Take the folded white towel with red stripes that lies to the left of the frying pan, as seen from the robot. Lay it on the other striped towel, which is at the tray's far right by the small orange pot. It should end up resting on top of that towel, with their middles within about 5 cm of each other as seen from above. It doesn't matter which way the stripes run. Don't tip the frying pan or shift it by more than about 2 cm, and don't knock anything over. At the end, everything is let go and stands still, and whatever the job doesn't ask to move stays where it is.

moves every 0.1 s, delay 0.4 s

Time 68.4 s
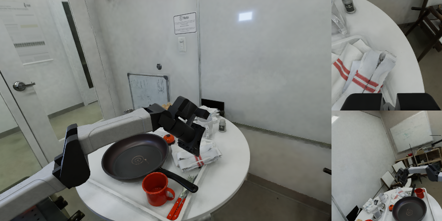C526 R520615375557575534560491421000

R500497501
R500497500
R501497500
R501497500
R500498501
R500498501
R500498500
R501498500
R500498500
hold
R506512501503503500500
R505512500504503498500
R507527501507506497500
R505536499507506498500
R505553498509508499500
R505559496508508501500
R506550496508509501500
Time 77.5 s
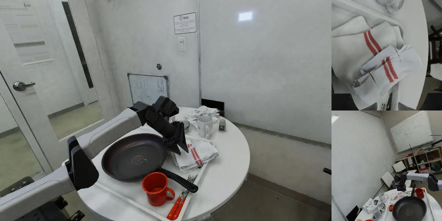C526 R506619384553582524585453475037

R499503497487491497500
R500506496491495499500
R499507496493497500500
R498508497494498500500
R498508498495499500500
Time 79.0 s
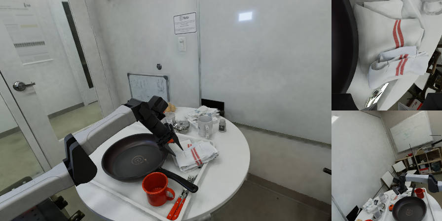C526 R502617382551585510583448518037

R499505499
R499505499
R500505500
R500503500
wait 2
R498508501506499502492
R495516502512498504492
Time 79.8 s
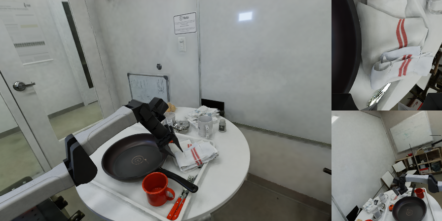C526 R501618381550586509584449518037

R493521503518498505493
R495519505519498507500
R500507502514500506500
R503497500510501503500
R503490501507501500500
R503489502506501499500
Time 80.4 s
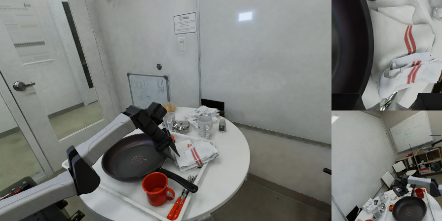C526 R498625383547587518585451517025

R503491500505502499500
R503491499504502499500
R503493499504502499500
R503495498
R503495498
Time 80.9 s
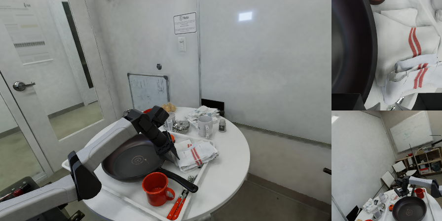C526 R498628384543587524587453514025

R502495499
R501494501
R501494501
R501494502
R501495502
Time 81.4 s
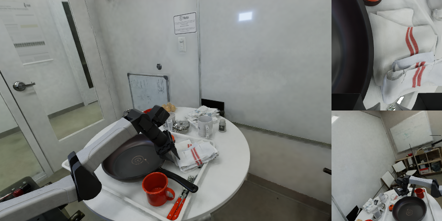C526 R498627383543587525588453511025

R501495501
R501495501
R501495501
R501495502
R501495501
R501495501
R501495501
R501495501
R501477501
R500460501
R501461501
R502464502
R501476501
R499492500498500502500
R497500499497500504500
R497502498496500504500
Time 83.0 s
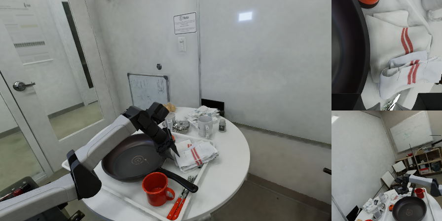C526 R499621383544586527587452510025

R497505498497500504500
R497509498497500504500
R497512498497500503500
R498509499498500502500
R499505500
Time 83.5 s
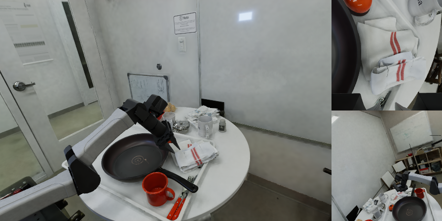C526 R500615384546584528586449509026

R499505500
R499504500
R500504500
R500504500
R502503502
R504502504
R507499506
R510490508
R512480510503499497500
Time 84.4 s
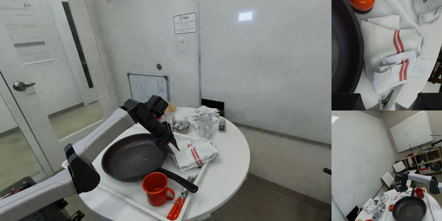C526 R499616383544586526587452510026

R512475511504499497500
R511476511504499497500
R509480509503499498500
R506484507503499498500
R502487504
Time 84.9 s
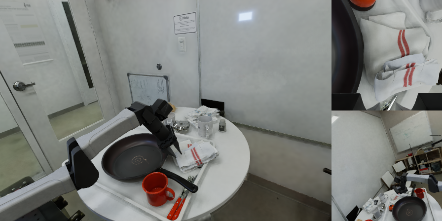C526 R501621385542588524588455511026

R501488502503500498500
R499489501503500498500
R499491500504499497500
R496507498
R491525494
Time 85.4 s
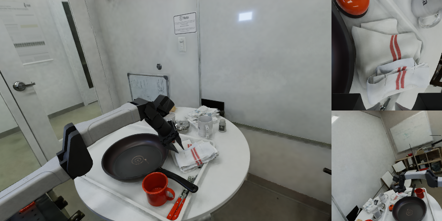C526 R503618388542587526588454511026

R488532492499500504500
R488527492
R490519492
R491515493
R493515494
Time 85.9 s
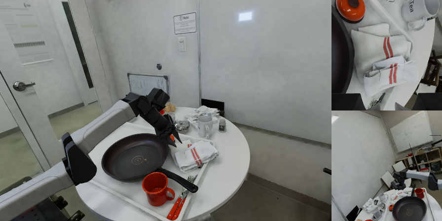C526 R502611387545584530586450509026

R495517496
R496518497
R496518497
R496518497
R496516497
